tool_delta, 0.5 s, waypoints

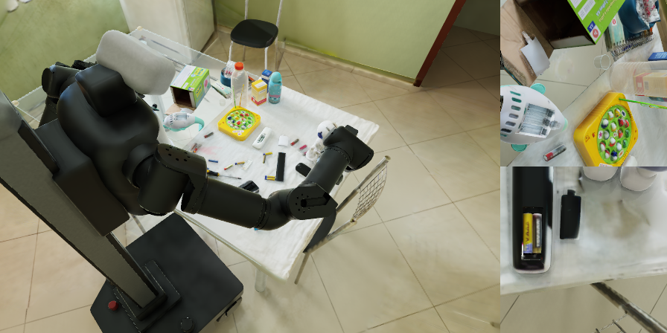R 307 986 695, 18 95 25, 77 2 -64, 46. L -455 880 1052, 75 60 28, 36 -2 -93, 18. Camera 1090, 1 80 60, 100 -1 0

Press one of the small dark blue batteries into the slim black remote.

R502500498500501500501 L502499500500500500500
